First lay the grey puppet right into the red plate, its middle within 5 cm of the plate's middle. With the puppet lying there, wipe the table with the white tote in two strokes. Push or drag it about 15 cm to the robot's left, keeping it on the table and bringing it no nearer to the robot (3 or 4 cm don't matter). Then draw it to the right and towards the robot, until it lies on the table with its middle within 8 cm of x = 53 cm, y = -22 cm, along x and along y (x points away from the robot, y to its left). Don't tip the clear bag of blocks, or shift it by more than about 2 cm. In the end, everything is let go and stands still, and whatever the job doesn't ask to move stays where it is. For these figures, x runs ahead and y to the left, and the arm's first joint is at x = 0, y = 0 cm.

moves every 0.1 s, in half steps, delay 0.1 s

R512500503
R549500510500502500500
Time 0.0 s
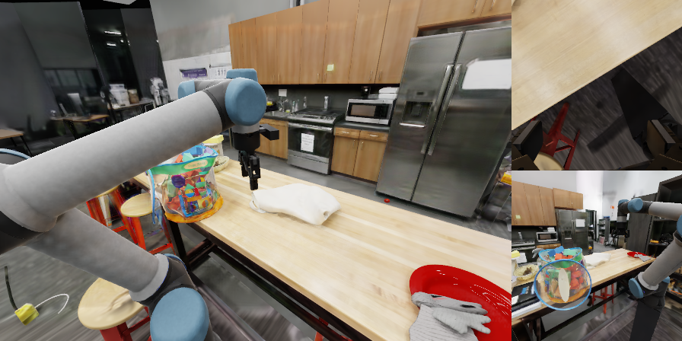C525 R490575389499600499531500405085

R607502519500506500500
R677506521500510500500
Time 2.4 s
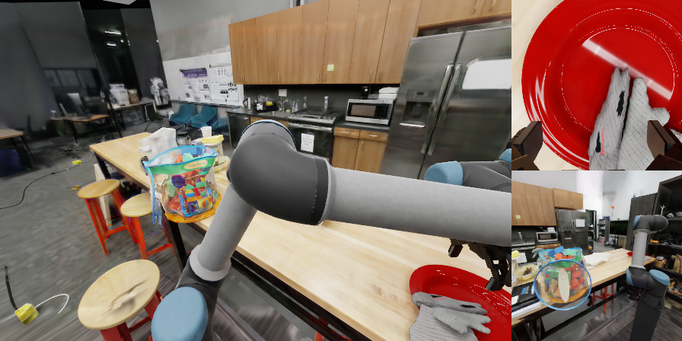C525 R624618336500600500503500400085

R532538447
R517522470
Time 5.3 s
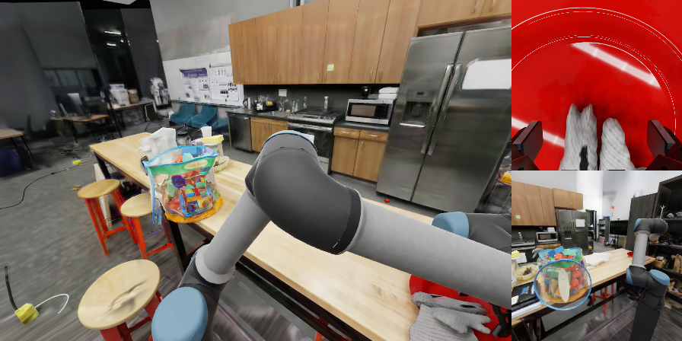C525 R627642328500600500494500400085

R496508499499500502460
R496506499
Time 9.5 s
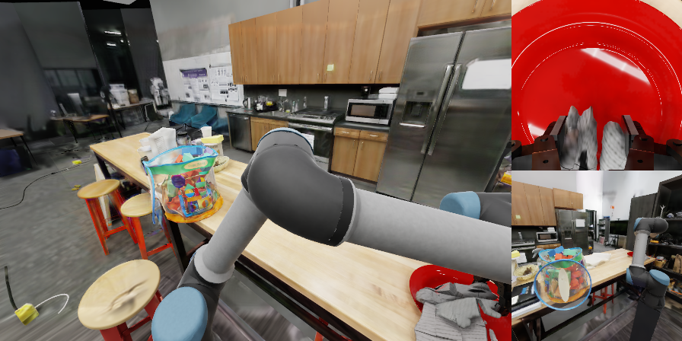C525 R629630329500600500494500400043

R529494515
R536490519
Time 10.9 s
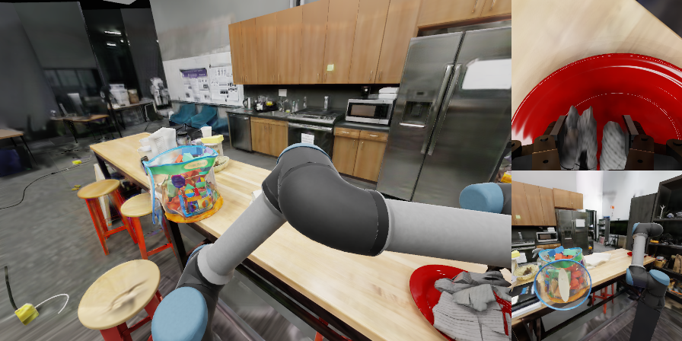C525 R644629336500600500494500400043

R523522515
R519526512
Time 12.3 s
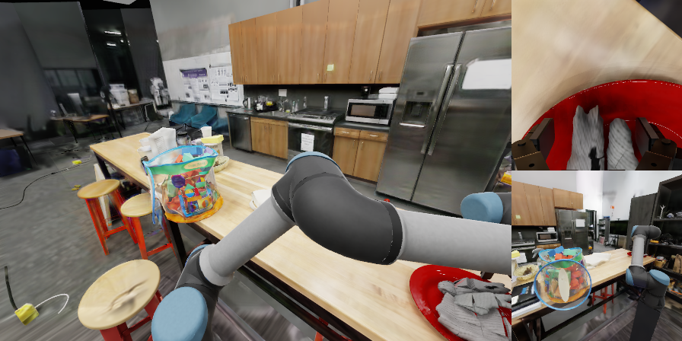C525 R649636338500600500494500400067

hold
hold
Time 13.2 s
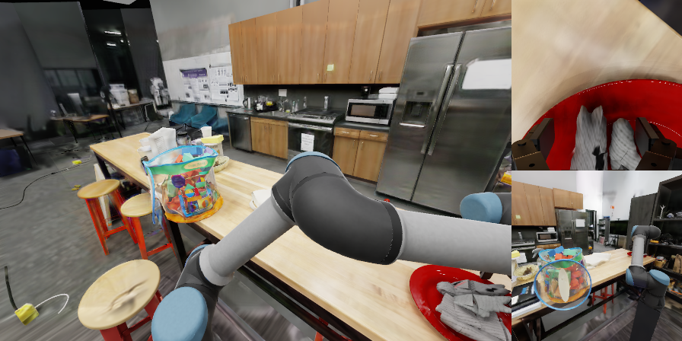C525 R648636338500600500494500400067

R502452499500500500518
R502444499500500500512
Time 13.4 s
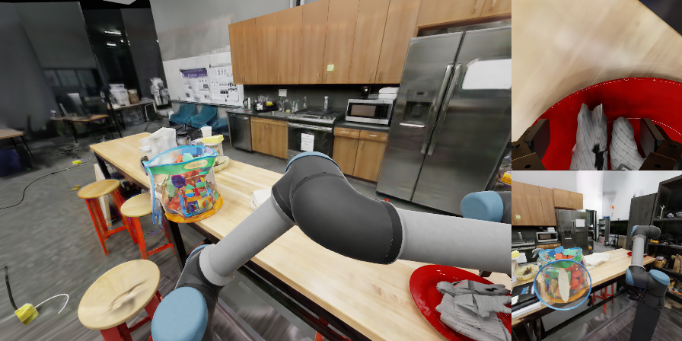C525 R648635338499600500494500400085

R502448499
R502456499
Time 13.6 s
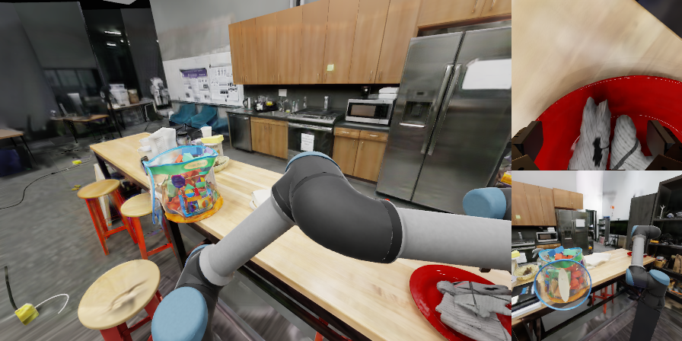C525 R648632338499600500494500400085

R502466499
R502474499
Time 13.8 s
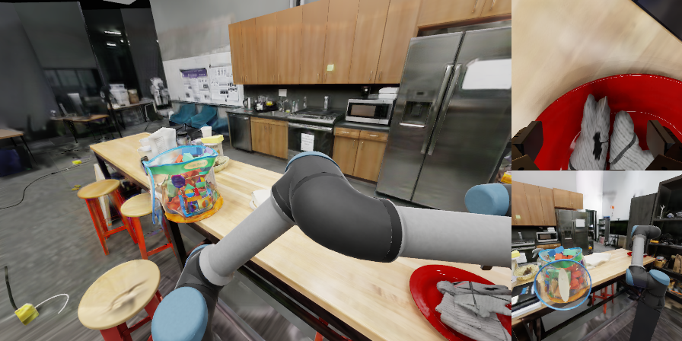C525 R648631338499600500494500400085

R502480499
R502482499
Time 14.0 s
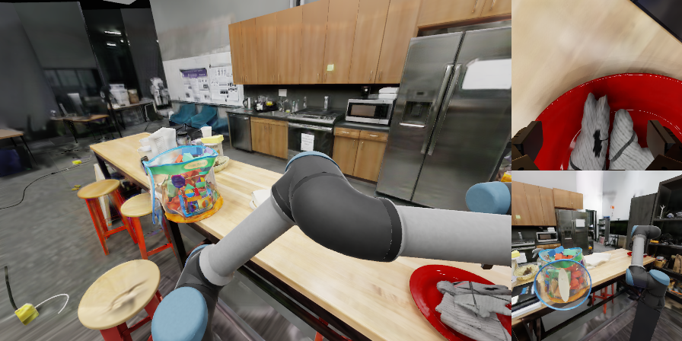C525 R648630338499600500494500400085

R502486499
R502490499
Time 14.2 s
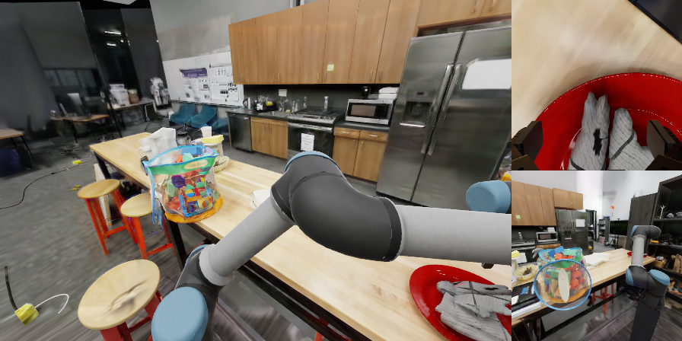C525 R648629338499600500494500400085

R502494499
hold
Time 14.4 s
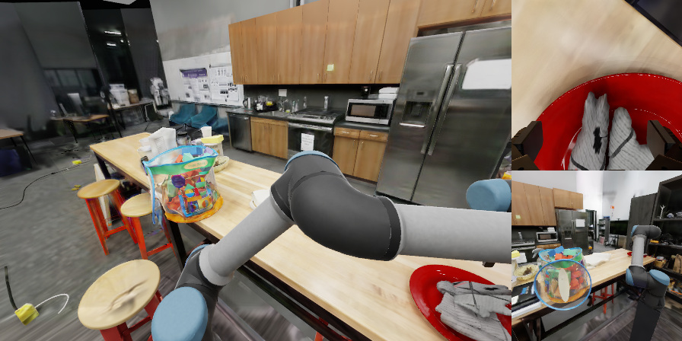C525 R649628338500600500494500400085

hold
hold
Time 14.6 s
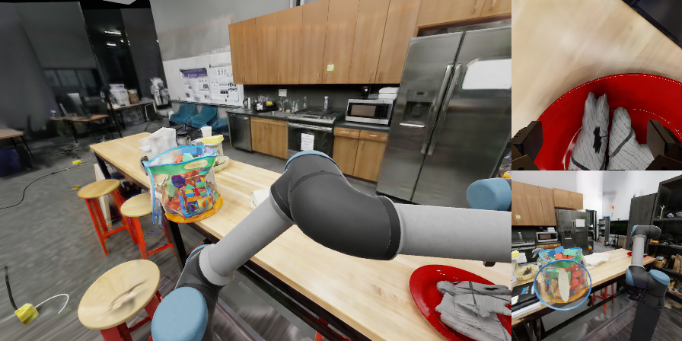C525 R649628338500600500494500400085

hold
R498504499
R498504499
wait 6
R482452503500494500500
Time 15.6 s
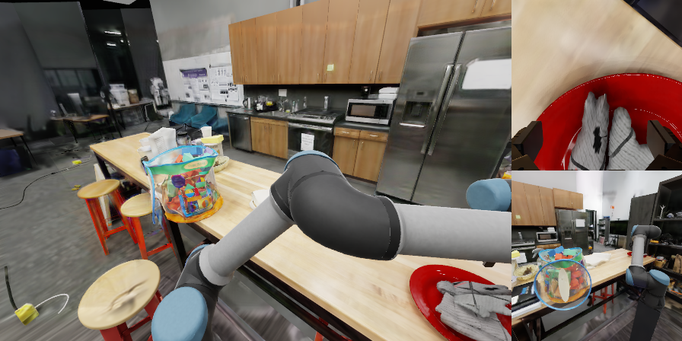C525 R649628338500600500494500400085

R435350508500476500500
R381252513500460500500
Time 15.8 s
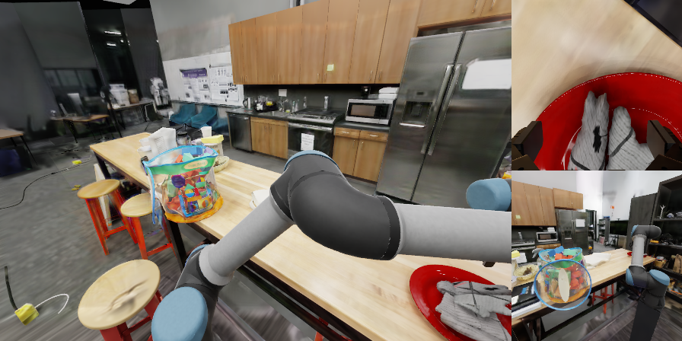C525 R647626338500600500495500400085

R390272512500464500500
R386280512501464498500
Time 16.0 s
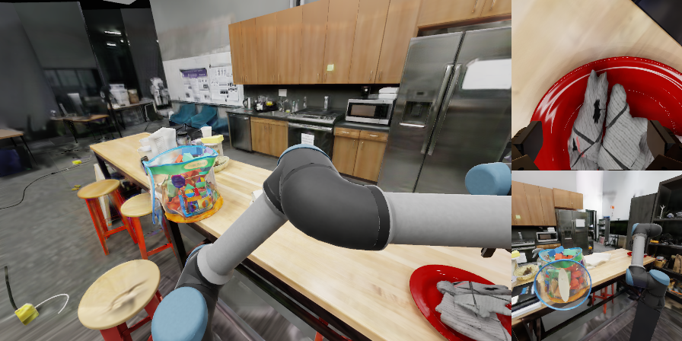C525 R641611339499600500504500400085

R418348509501476498500
R445402509501484498500
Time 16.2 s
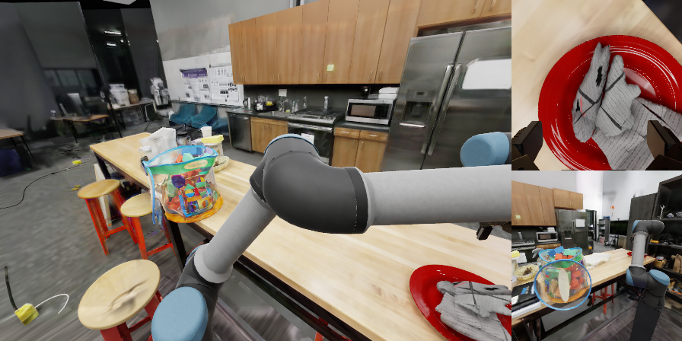C525 R636601339499600500509500400085

R469444507500490500500
R484472506
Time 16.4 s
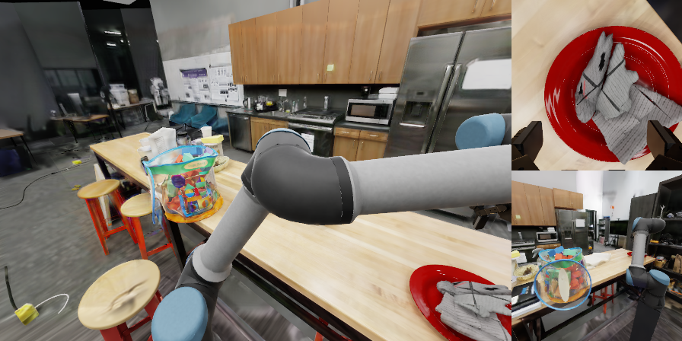C525 R632594340500600500513500401085

R493486504
R497490503
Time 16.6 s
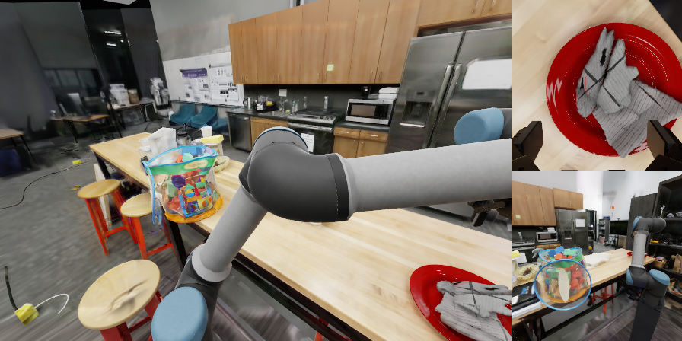C525 R631593340499600500514500401085

R499492504
R501496504
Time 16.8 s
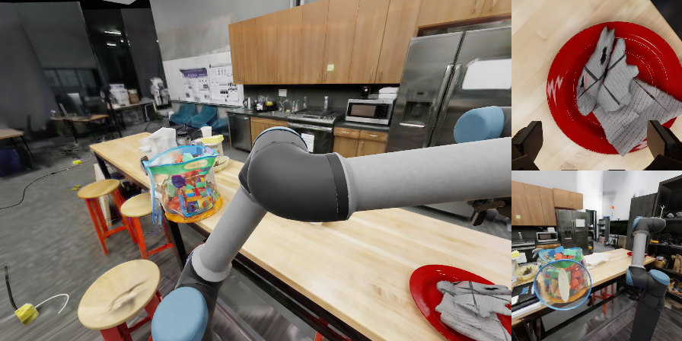C525 R630592340499600500514500401085

hold
hold
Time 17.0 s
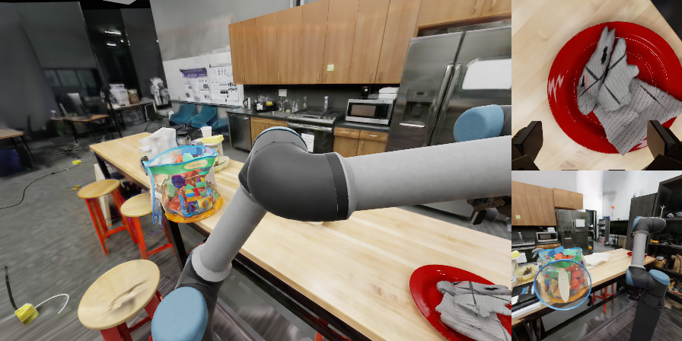C525 R630591340499600500515500401085

hold
hold
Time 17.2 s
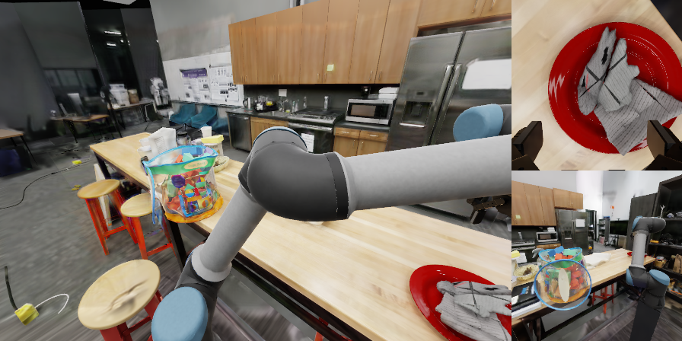C525 R631591340500600500515500401085

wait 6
R497506516500498500500
R486514561500490500500
R469526633500478500500
R441540714500464500500
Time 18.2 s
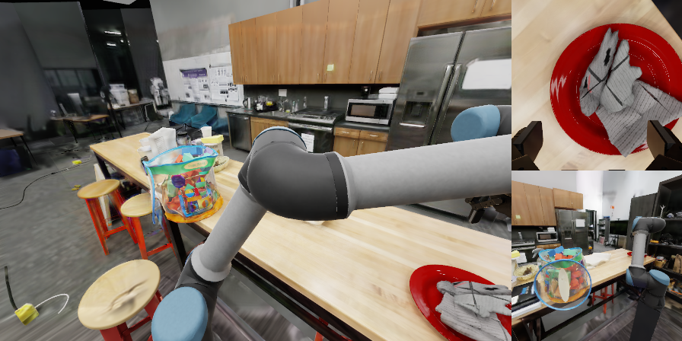C525 R630592343500600500516500401085

R444534692500468500500
R412544749500458500500
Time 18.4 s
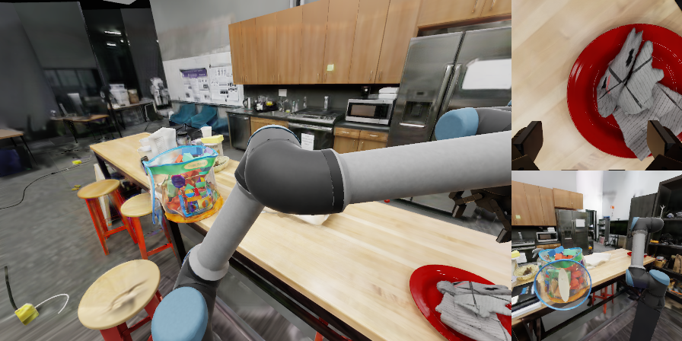C525 R627595357500600500524500403085

R427532691500468500500
R385544748500456500500
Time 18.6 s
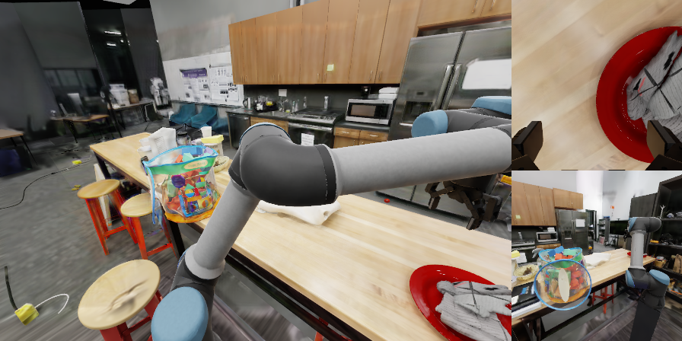C525 R624597367500600500529500404085

R406534693500466500500
R355548751500452500500
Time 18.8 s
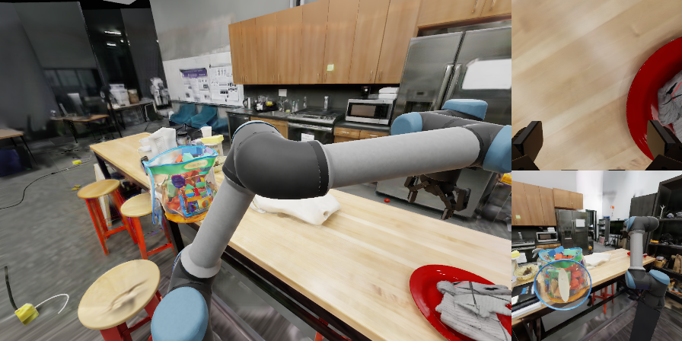C525 R618600380499600500536500407085

R380536694501462498500
R326550745501450498500
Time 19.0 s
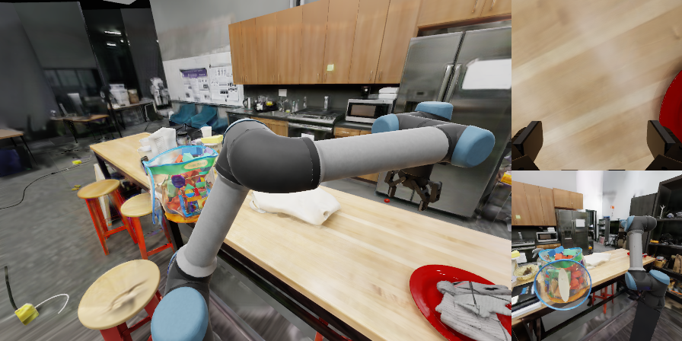C525 R612602393499600500544500410085

R359538688501462498500
R302552727500450500500
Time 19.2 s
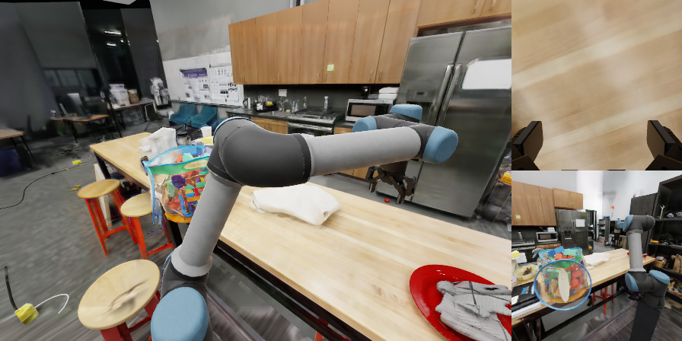C525 R601606410500600500554500416085

R342538670500462500500
R287550700500452500500
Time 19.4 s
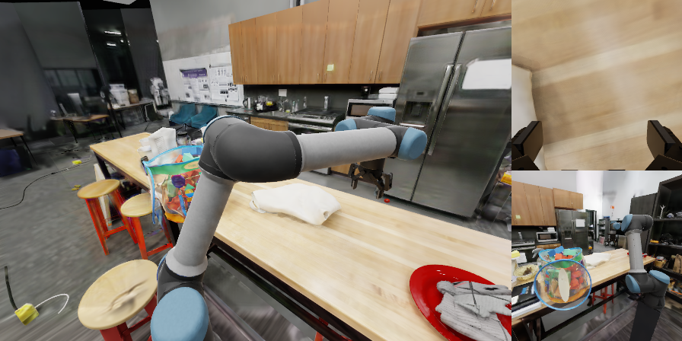C525 R593608419500600500560500420085

R331538648500462500500
R284546666500454500500
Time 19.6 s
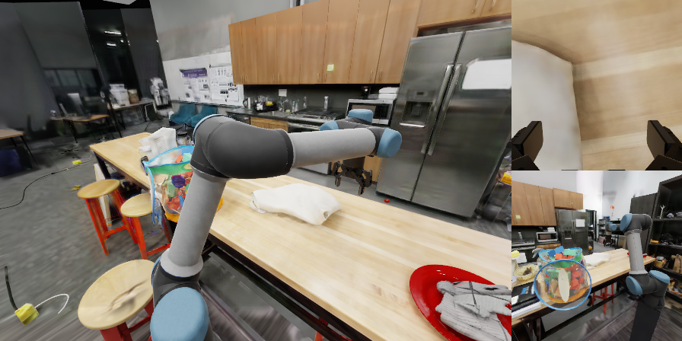C525 R579612433500600500568500427085

R333534622500466500500
R297540630500460500500
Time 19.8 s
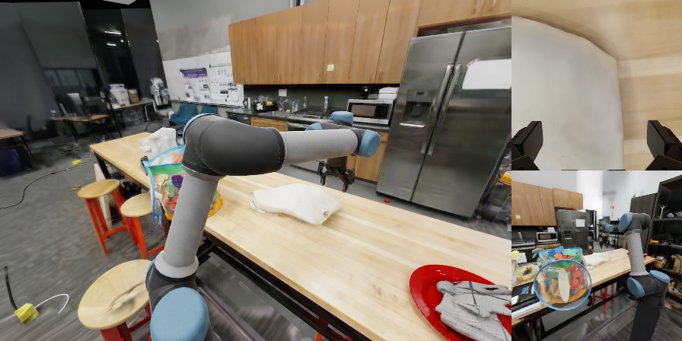C525 R571614440500600500573500431085

R282544626500458500500
R324534596501466498500
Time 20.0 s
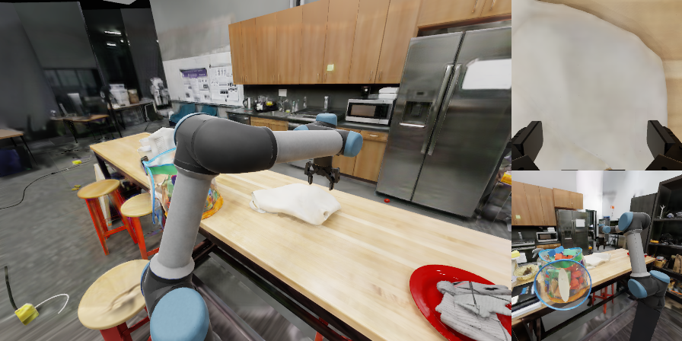C525 R557617450499600500579500439085

R331532584501468498500
R368524559501474498500
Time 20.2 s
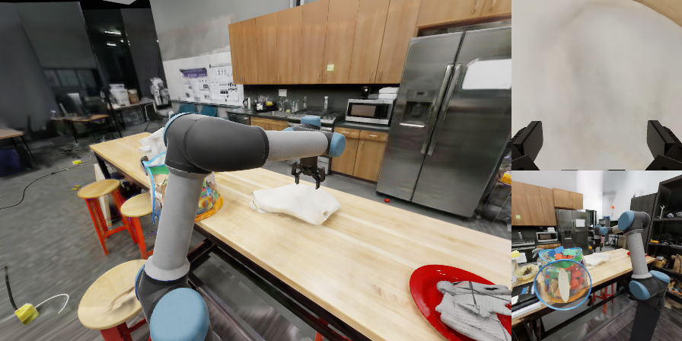C525 R548619455500600500582500443085

R407514539500482500500
R441508524500488500500
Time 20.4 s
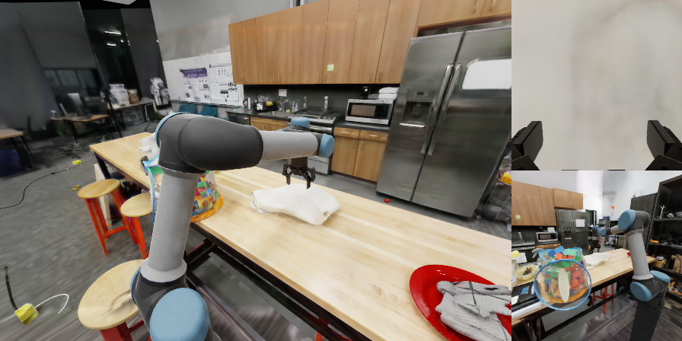C525 R540621459500600500585500448085

R467502511500494500500
R484498506
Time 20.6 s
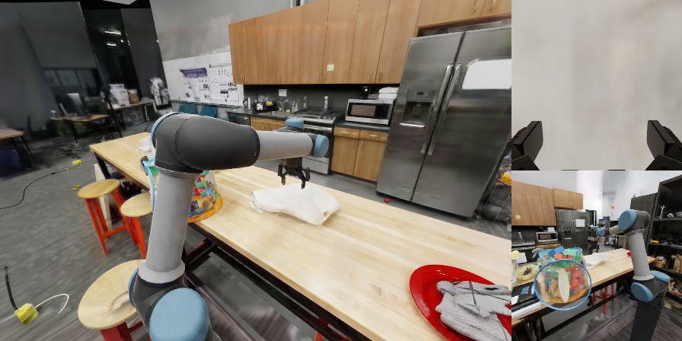C525 R535622460500600500587500450085

R491496502
R494496500
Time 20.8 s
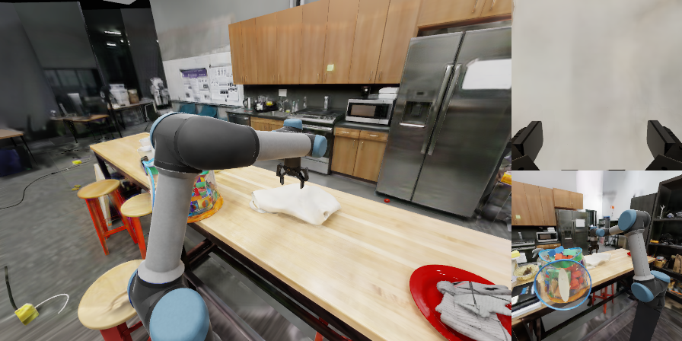C525 R534622461500600499587500451085

R496496499
hold
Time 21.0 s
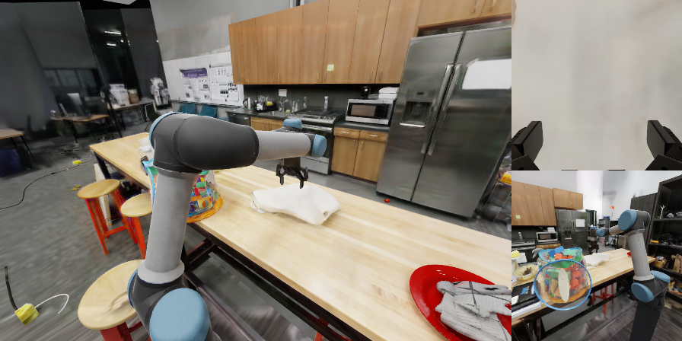C525 R534622461500600500587500451085

hold
hold
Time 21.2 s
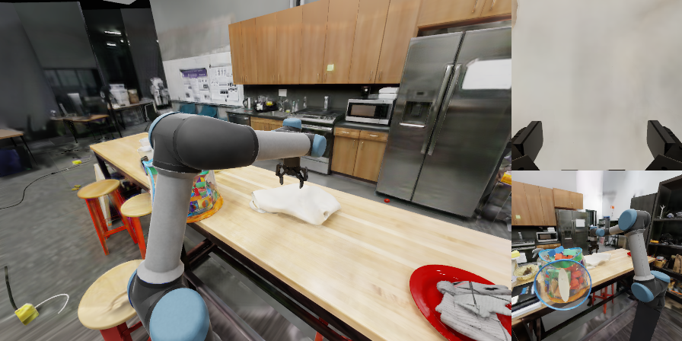C525 R534622461500600500587500451085

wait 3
R502514501
R502526501
R502536501
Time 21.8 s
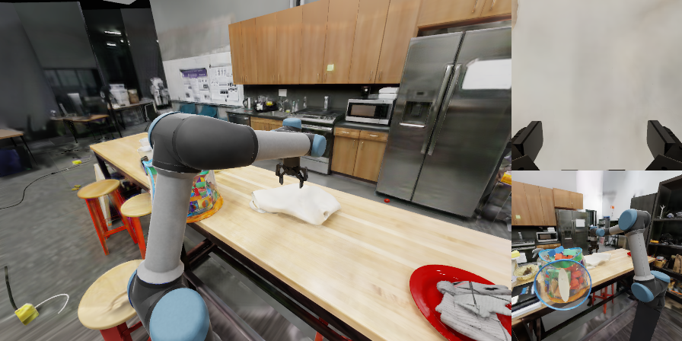C525 R534622461500600500587500451085

R502546501
R500552500
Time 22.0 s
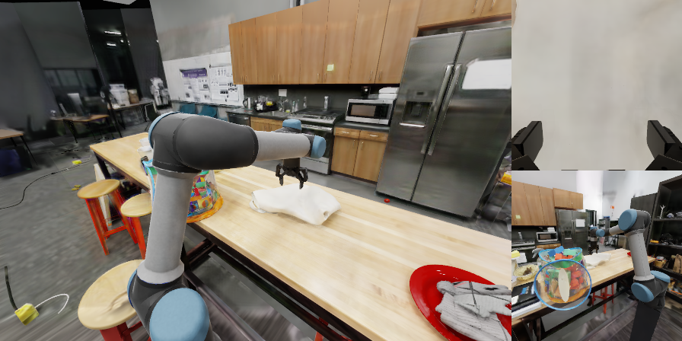C525 R534623461500600500587500451085

R500556500
R500558500
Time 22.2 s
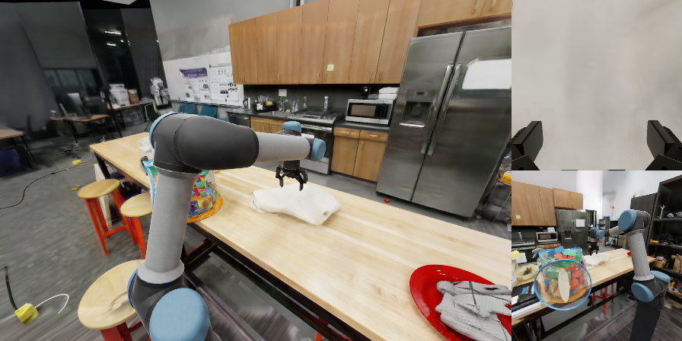C525 R534626461500600500587500451085

R500558500
R500548500
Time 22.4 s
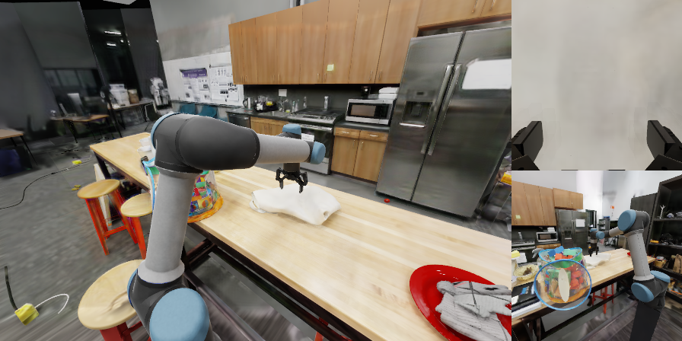C525 R534628461500600500587500451085

R500548500
R500550500
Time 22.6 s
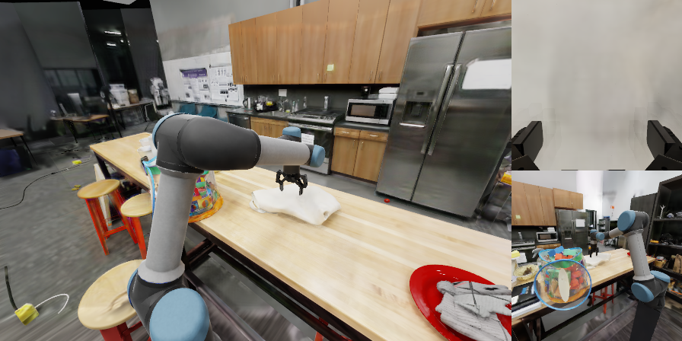C525 R534631461500600500587500451085

R500554500
R500556500
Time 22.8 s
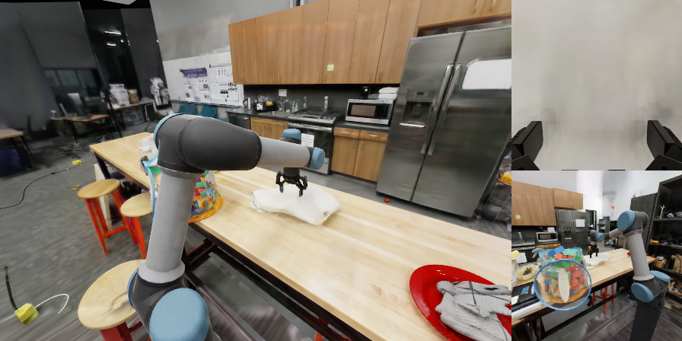C525 R534633461500600500587500451085

R498558499
R498548499
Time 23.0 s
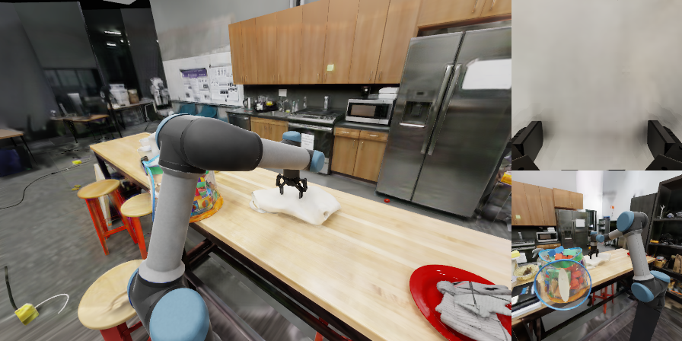C525 R534637461501600500587500451085

R495540503
R490534505
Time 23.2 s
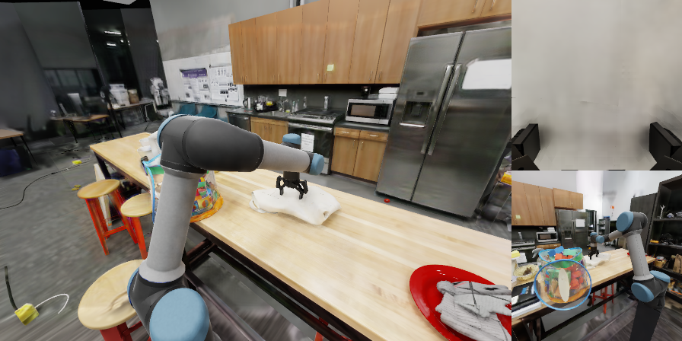C525 R534638461501600500587500451085

R480526511
R470522516
